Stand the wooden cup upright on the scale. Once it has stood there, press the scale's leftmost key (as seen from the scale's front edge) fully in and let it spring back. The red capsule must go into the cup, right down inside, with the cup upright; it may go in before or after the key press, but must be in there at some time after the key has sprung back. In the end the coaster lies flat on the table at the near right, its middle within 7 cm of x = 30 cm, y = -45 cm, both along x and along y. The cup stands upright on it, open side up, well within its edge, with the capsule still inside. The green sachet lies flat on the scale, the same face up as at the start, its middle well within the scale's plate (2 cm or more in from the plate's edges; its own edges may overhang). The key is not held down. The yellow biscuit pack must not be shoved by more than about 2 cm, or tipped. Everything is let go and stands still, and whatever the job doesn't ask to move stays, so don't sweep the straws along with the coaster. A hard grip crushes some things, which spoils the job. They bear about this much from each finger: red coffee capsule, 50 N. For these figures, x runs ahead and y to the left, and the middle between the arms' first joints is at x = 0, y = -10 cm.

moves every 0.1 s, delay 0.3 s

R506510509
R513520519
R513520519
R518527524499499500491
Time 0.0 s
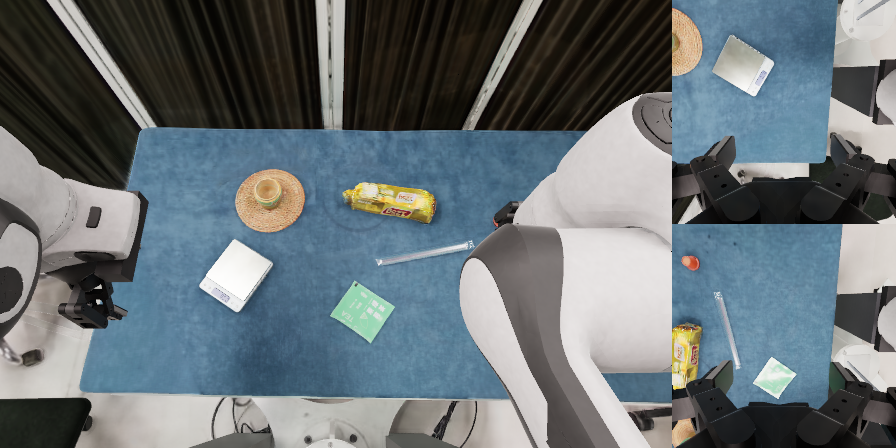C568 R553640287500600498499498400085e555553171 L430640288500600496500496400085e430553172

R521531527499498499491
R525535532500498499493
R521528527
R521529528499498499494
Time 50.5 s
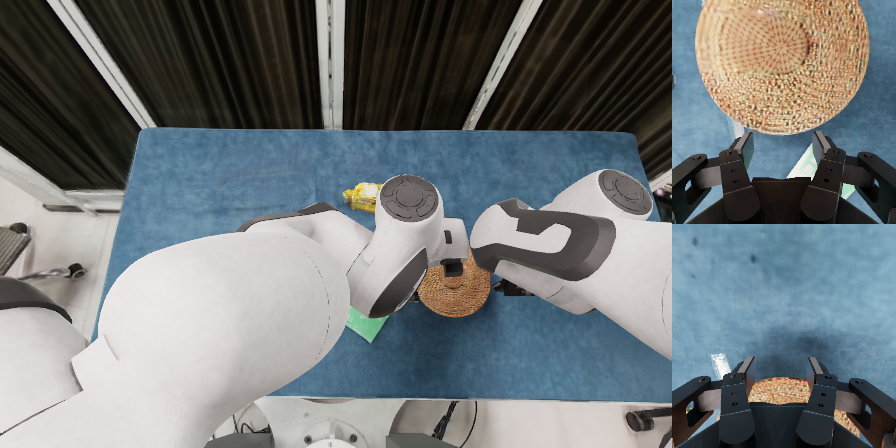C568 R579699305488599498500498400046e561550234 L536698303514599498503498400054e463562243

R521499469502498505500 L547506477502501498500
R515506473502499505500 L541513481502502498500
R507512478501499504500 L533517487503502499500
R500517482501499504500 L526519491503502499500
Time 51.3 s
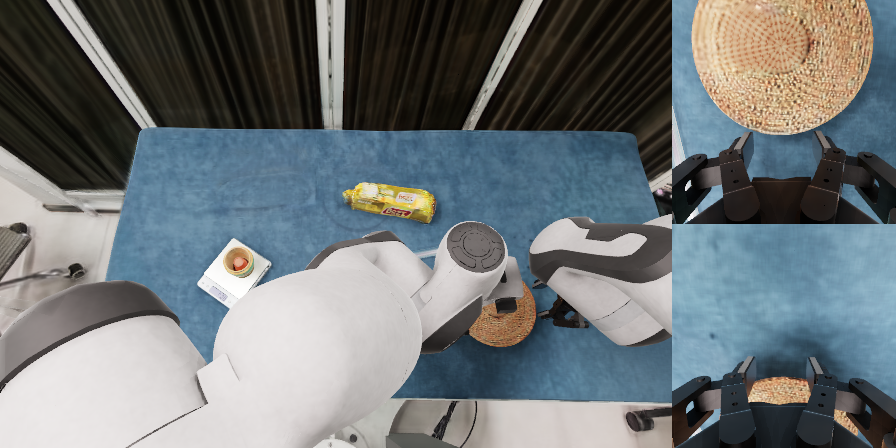C568 R598704294487599499501500400046e567551235 L555707291515599498503497400054e474569243

R485509495501499504500 L511503502503502498500
R485507496501499504500 L510500503504502498500
R485507495501499504500 L510500503504502498500
R485507496500499504500 L510501503504502498500
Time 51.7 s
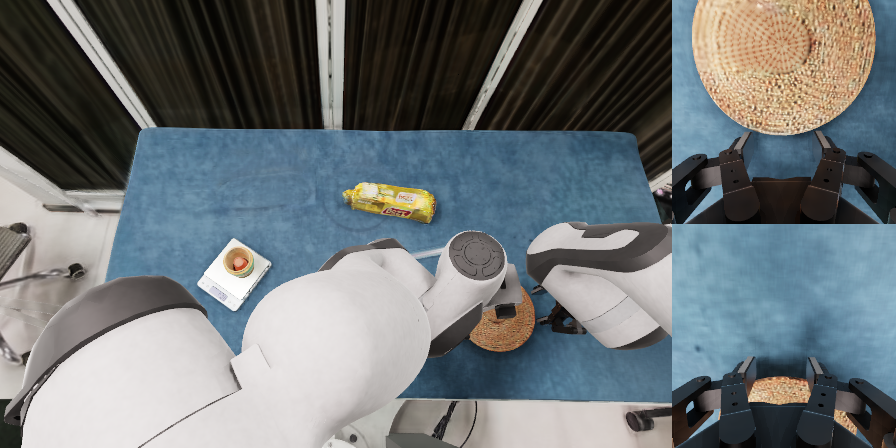C568 R599708292487599499501499400046e568553239 L556712290514599497503497400054e476572245

R485506496500499504500 L510500502504502498500
R485504496500499504500 L510498502504502498500
R485501495501499504500 L510497502503502498500
R485499495501499504500 L510497502503501498500
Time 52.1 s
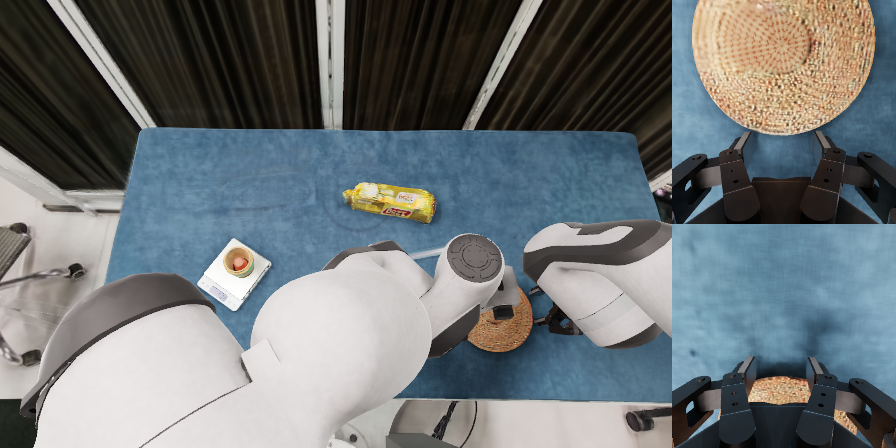C568 R599711292487599499501499400046e569554241 L556714290514599497503497400054e477573246

R485498495501499504500 L510497502503501498500
R485497495501499504500 L510497502503501498500
R485497495501500503500 L510497502503501498500
R485497495500500503500 L510497502503501498500
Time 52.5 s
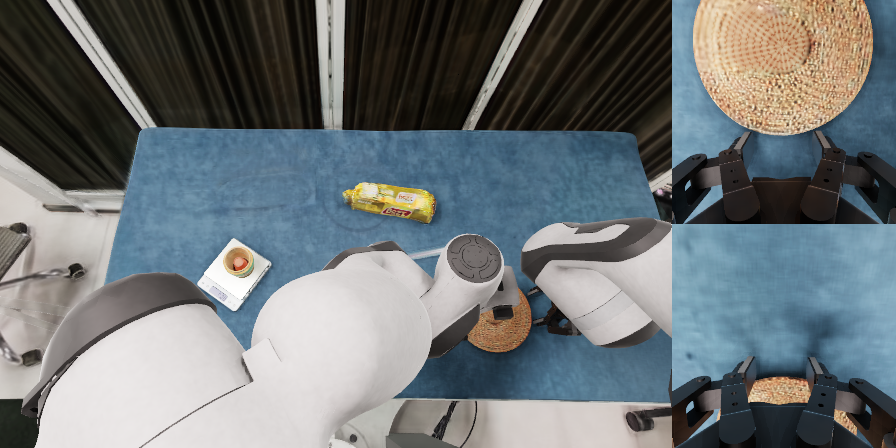C568 R599712293487599499502499400046e569555243 L556714290515599497503497400054e477573246

R485497495500500503500 L510497502503502498500
R494497497500500503500 L502496501503502498500
R502497500500500503500 L494496500503502498500
R505495500500500503500 L490494500503502498500
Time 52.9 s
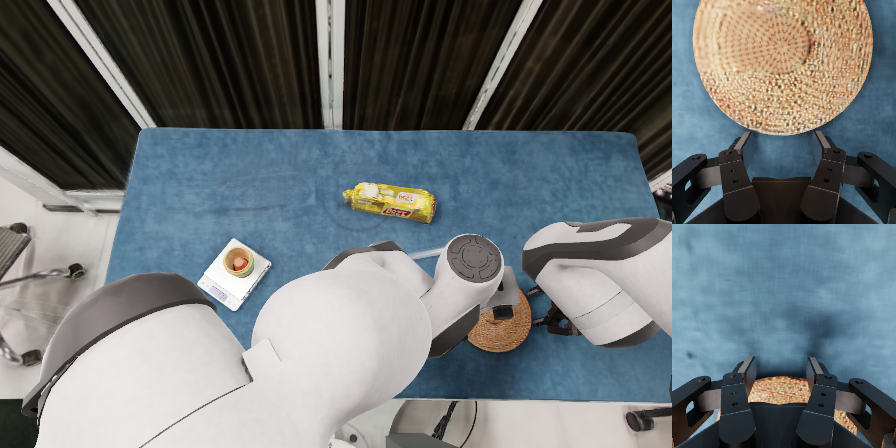C568 R599712293486599500502500400046e569555243 L556714290515599497503497400054e477573246

R508493499500500503500 L487492499503502498500
R508486497500500503500 L485485499502502499500
R507481496 L484478499
R492480496500499502505 L471476498
R477480497500499502505 L459474496
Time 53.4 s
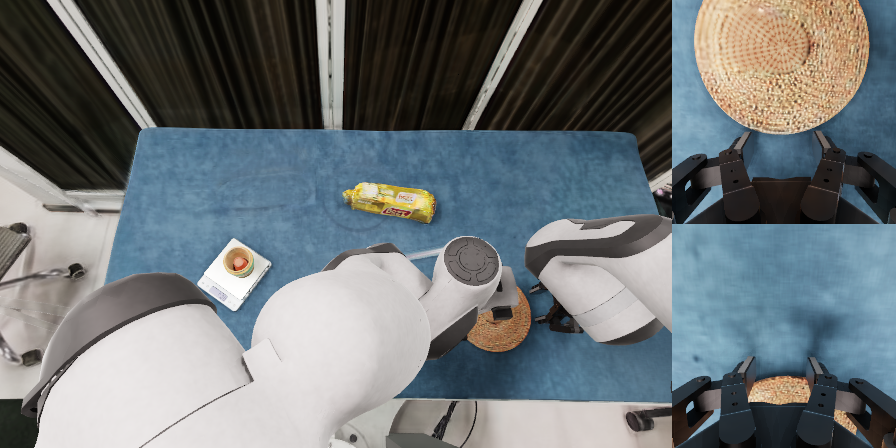C568 R600711294486599500501500400046e569555242 L556714291516599499503498400054e477573245

R462481498500500501506 L446475494501502501500
R452482497 L440476494501502501500
R448482496 L438476492502502501500
R449482496500500499500 L438476491502503501500
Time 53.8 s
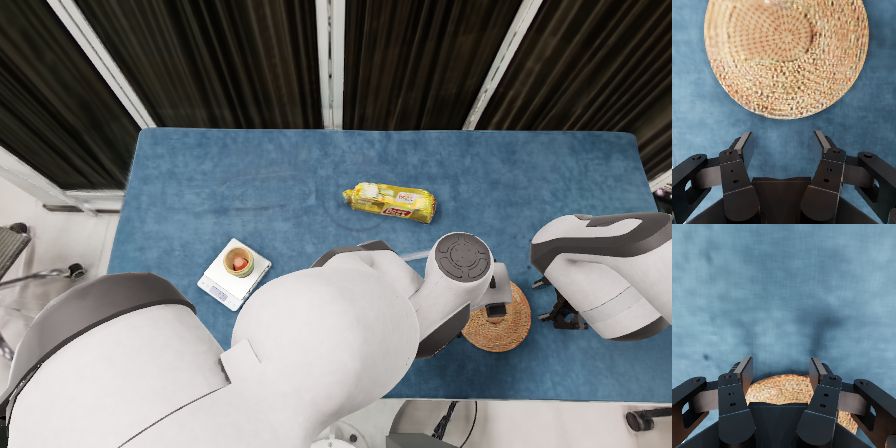C568 R598709296485599500502501400052e568554241 L549710292515599499504499400054e473569245

R451483495 L439476490502503501500
R453483496 L439476489501503501500
R467486494 L453479490
R469486494501501497505 L453480490
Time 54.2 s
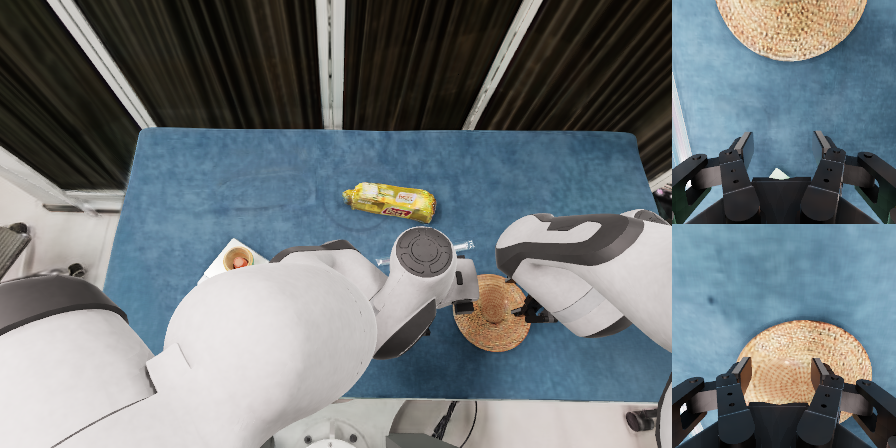C568 R583707298485599499503499400053e563552238 L534707292513599499504499400054e465563242

R468486494501501497505 L452480490502503500500
R462486495501501497500 L446480490502503500500
R469487494 L455483491
R468487494 L453482491502502500500
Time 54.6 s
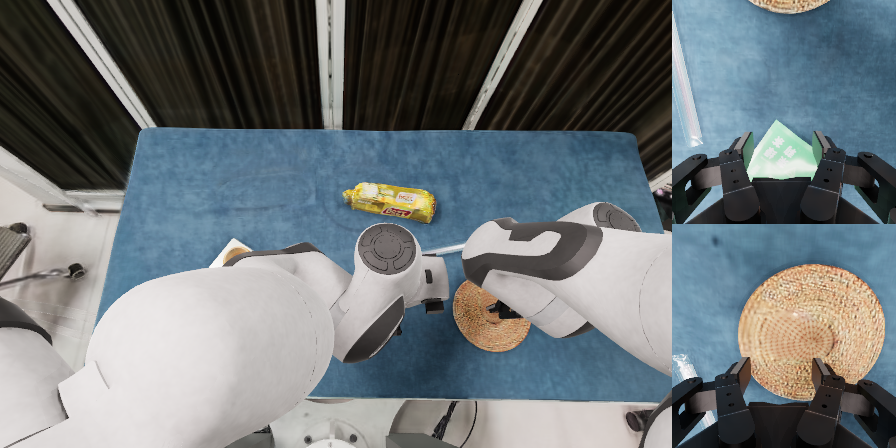C568 R572705299486599499503499400058e559551236 L523703291512599499504498400054e459558239

R467487495 L451481490
R463486496501501498500 L446481490502502501500
R472487495 L456483490502502501500
R470487495501501497505 L454482490502503501500
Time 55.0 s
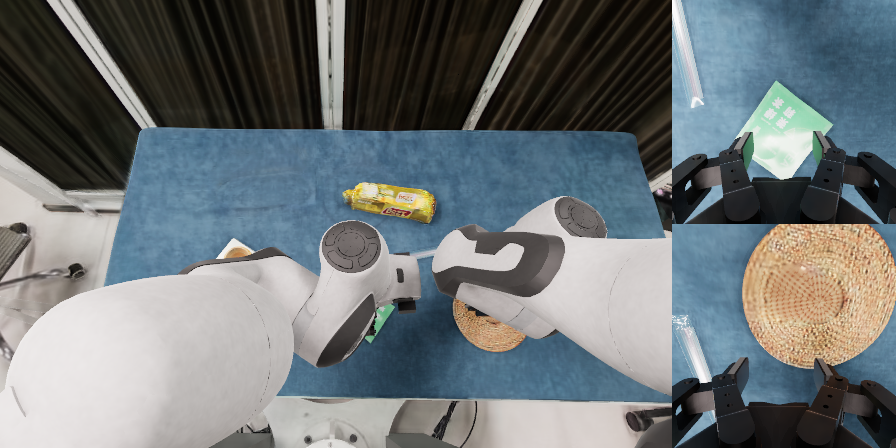C568 R560704300487599499503499400058e556550234 L511701291512599499504498400054e453554235

R469487495501502497505 L451482489501503501500
R464487496501502497500 L444482489501503502500
R473488495 L453484489
R472488497 L451483488
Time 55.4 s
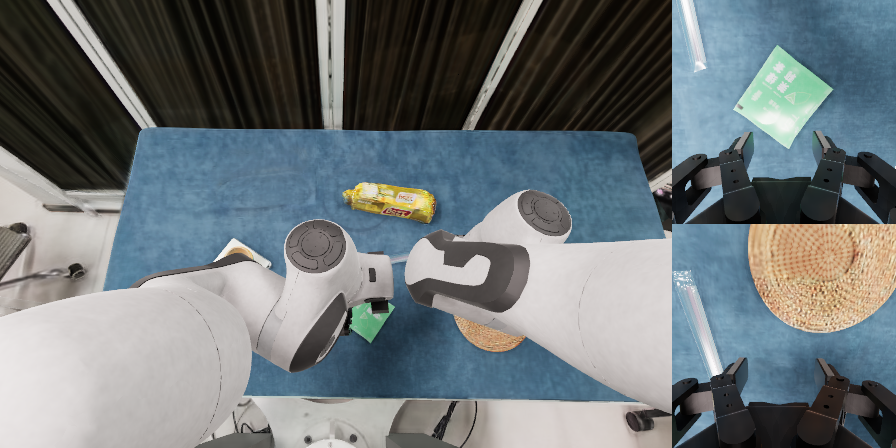C568 R550702302488599498503499400063e554550233 L501698291511599500504500400054e447551231

R471488499 L450483487
R465487501502501498500 L444482487500502502500
R473488500 L454484487
R471488500501501498505 L453484487
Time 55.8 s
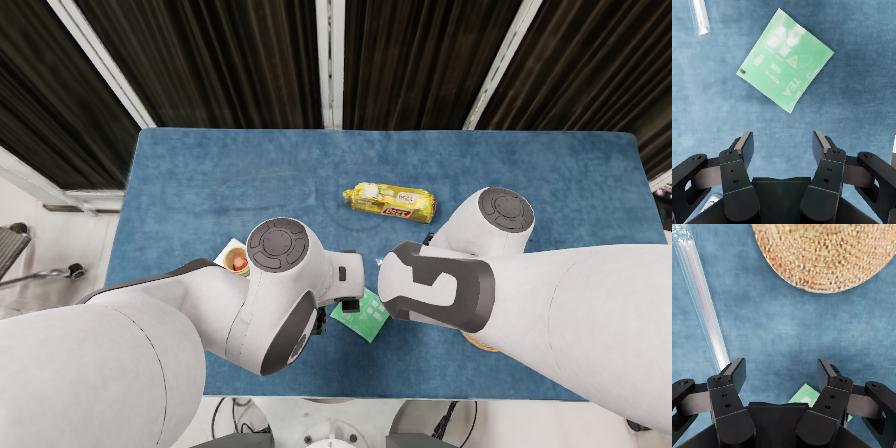C568 R539701302490599498502499400063e551549232 L489695291510600501504500400054e442549226

R470488501501501498505 L451484486500503502500
R466488502 L445484486500503502500
R474490501 L455486486500503502500
R473491500500501498500 L454486485500503502500
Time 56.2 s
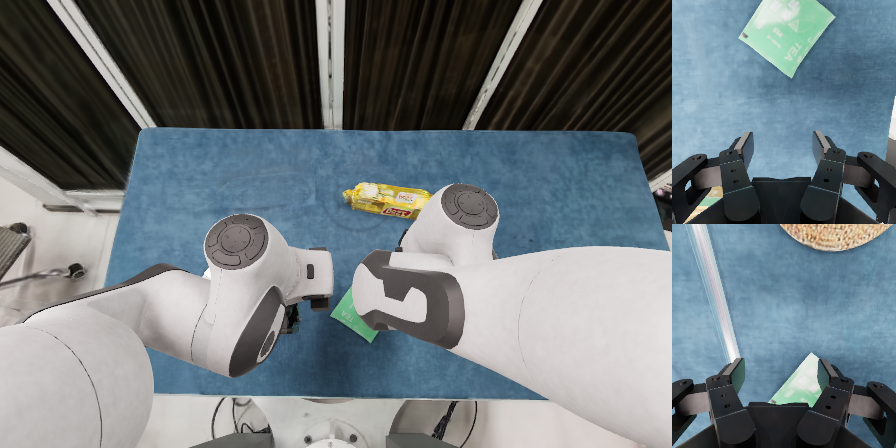C568 R528699303491600499503500400068e549549232 L478692291509600501505500400054e437547220

R472492501499501497500 L452485485500504502500
R466492502498501497500 L447485485500504502500
R474494500498501498500 L456487485500504502500
R473494501498501498505 L456487484500503502500
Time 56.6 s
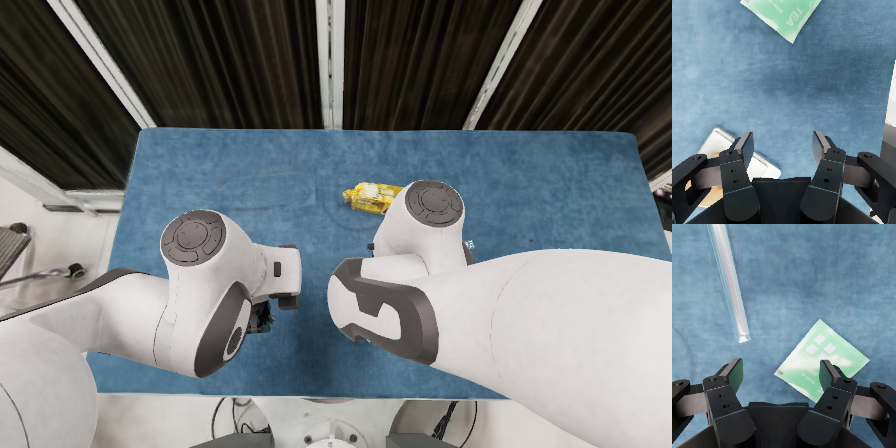C568 R518696305492600502503502400068e546549231 L466689291508600500505500400054e433546214

R472495502498501497505 L455487483500503502500
R467494503498501497500 L450486484500504502500
R475495502498501497500 L459489484500504501500
R473495502498501497500 L458489484500503501500
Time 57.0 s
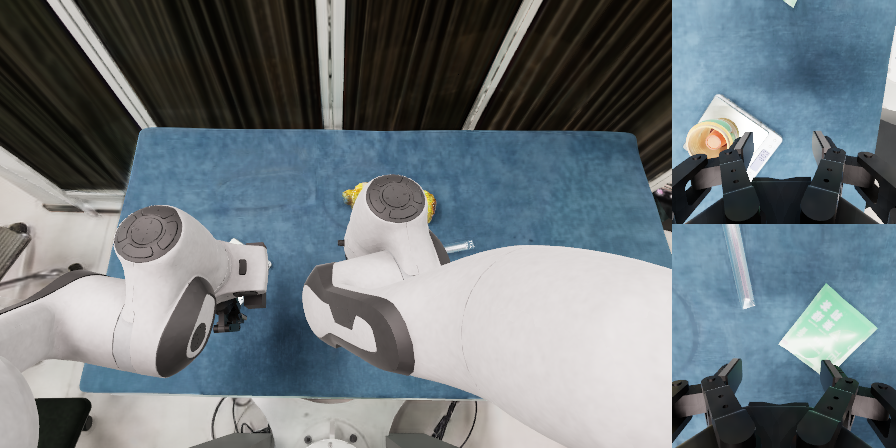C568 R507695306492600502503502400073e544550232 L454686291506600500505500400054e429545208

R472495503498501497500 L457489483500503501500
R467493504498501497500 L452488483500503502500
R476494503498501497500 L462490483500503502500
R475494504498501497505 L462490483500504501500
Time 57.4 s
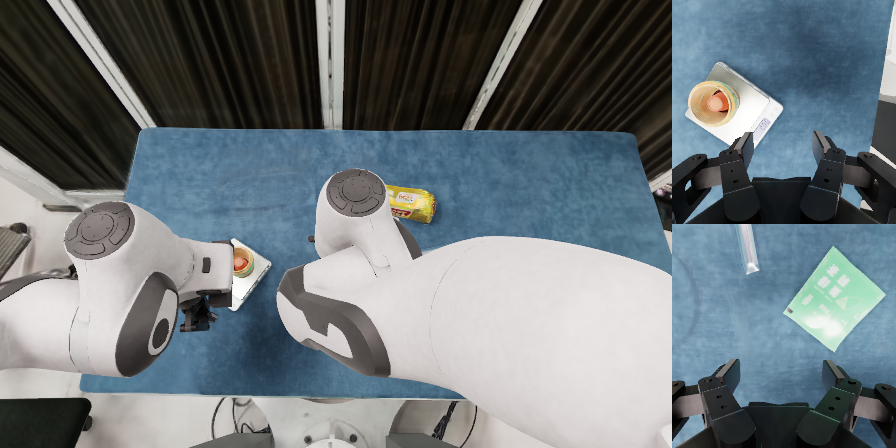C568 R496694307493600501503502400073e542551234 L442683291505600500505500400054e427545202

R473494505498502496505 L461490482500504501500
R468494506499502496500 L455489482499504502500
R476495504499501496500 L464491483499503501500
R474495504499501496500 L464490484500503501500
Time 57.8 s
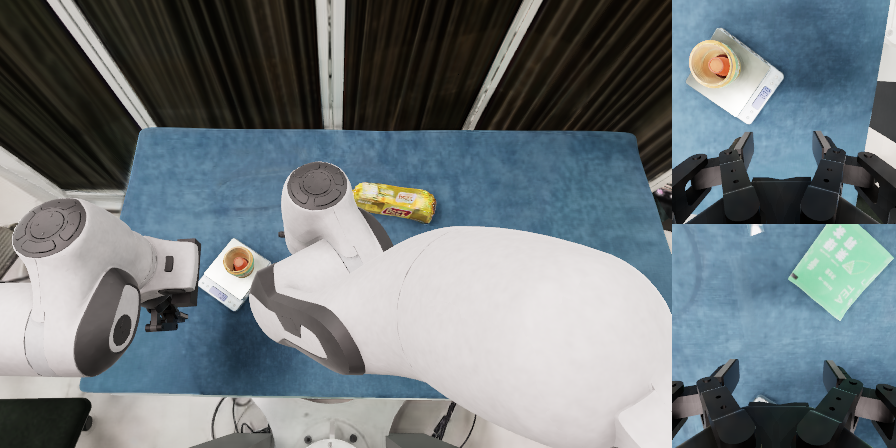C568 R486692308494600501503501400078e539553237 L431680291504600501505500400054e425546198

R473495505499501496500 L462489485500504501500
R468493507499501496500 L456488486499504502500
R477494506499501496500 L466490487499504501500
R475495507499501496507 L465490487499503501500
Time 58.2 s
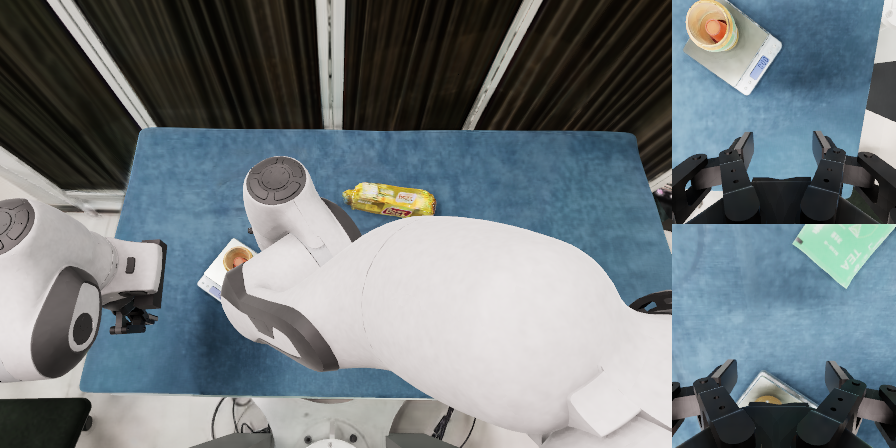C568 R475691309495600501503501400078e535555239 L419678289503600501505501400054e425546194

R475496508499501495507 L467491487499504501500
R474496508499501495500 L466491487499504501500
R476497507499501495500 L470491488499503501500
R482500507499501496500 L476493488499503501500
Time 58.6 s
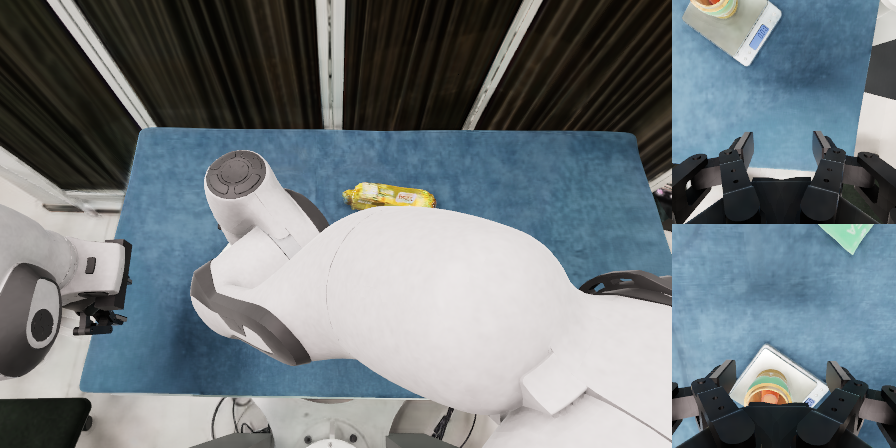C568 R465690310496600501503501400085e532557242 L408675289502600501505501400054e425547192

R488502507500501496500 L483494488499504501500
R493503507500501496500 L487496488499504501500
R496503506500502496500 L490497488499504501500
R498501505500501496500 L492498488498504500500
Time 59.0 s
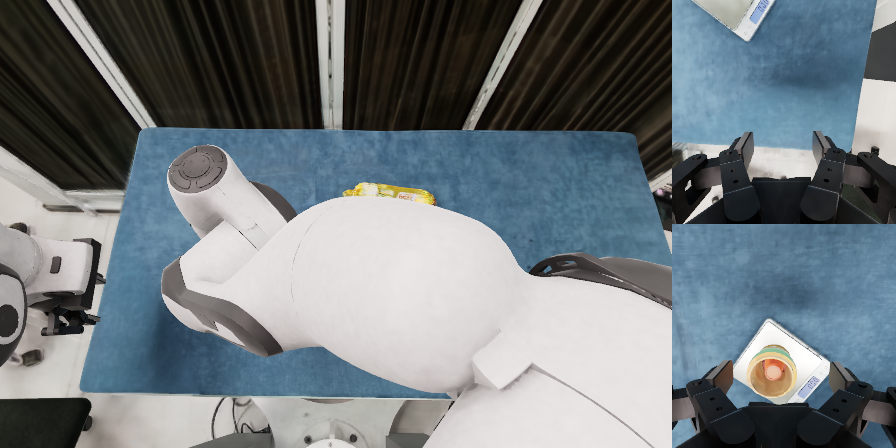C568 R456690311497600500503500400085e528560245 L399673288501600501505501400054e425547191

R499500505500501496500 L492498488498503500500
R499499505500501496500 L492498488498503500500
R500499505501501496500 L492498488499503500500
R502498505501501497500 L494499488499504500500
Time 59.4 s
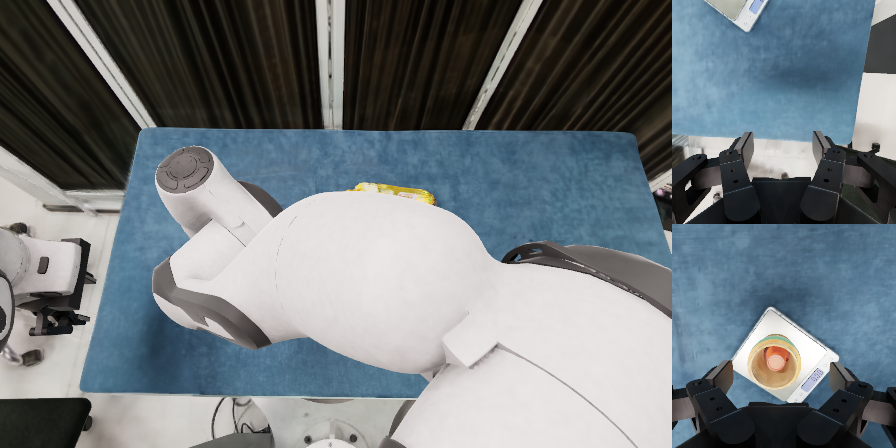C568 R452692312497600499503499400085e526562247 L396672288500600501505501400054e425547191

R505497504501501497500 L496500488498504500500
R507496504501501497500 L498500489498504500500
R508495504501501497500 L499500489498504501500
R508495504501501497500 L500501489498503501500
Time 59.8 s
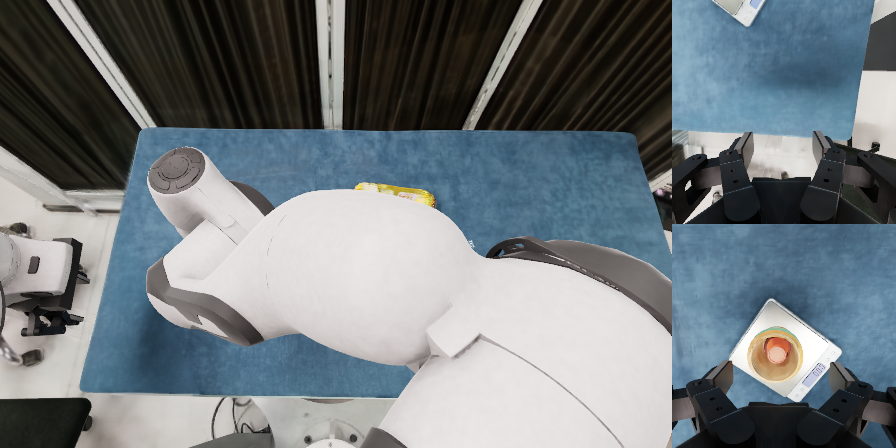C568 R450693312497600499503499400085e524564249 L394672288500600502505502400054e424547191

R508495504501501497500 L500501489498503500500
R508495504501501497500 L501500490
R506496502 L501500493
R504496500 L501499495
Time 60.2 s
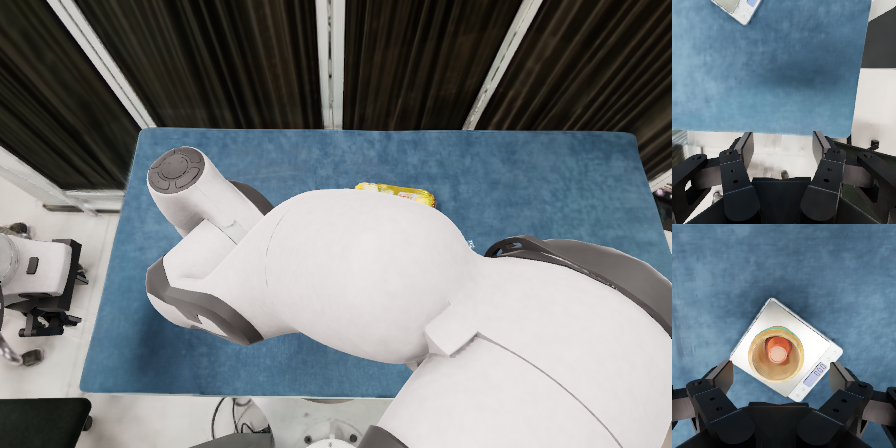C568 R450693313498600500502500400085e524564249 L394672287500600500503500400054e424547191

R503496499 L502499496
R502496498 L502500497
R502497499 L502500499
R502498499
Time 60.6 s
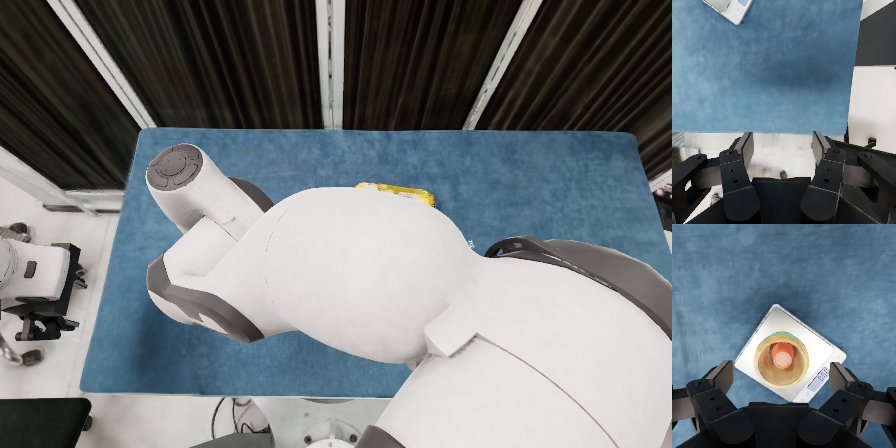C568 R451693314500600500502500400085e524564248 L394672286500600499502499400054e425547190

R502499498
R502501498
R502501498
R501501498
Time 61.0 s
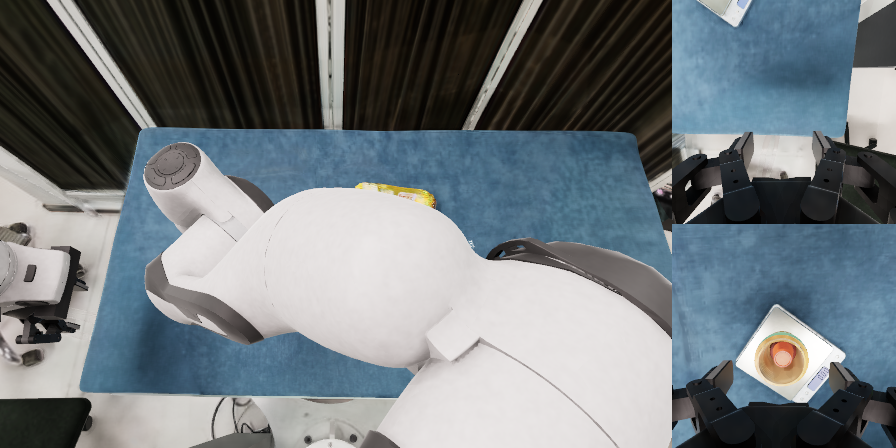C568 R452692314500600500502500400085e524563248 L394672285500600500502500400054e425547189

hold
hold
hold
hold
hold
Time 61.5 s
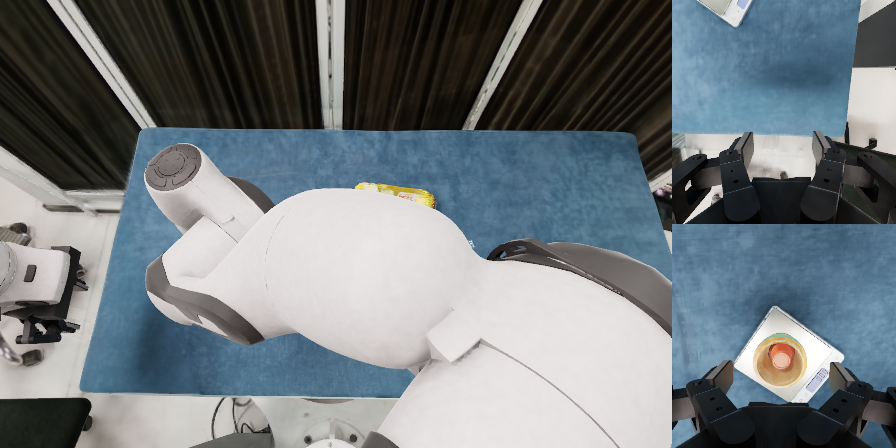C568 R452692313500600500502500400085e524563248 L394672285500600500502500400054e425547189

hold
R498508501
R496513502
R495516502
R494519503
R494520504
R494520505
R494519506
R494519506
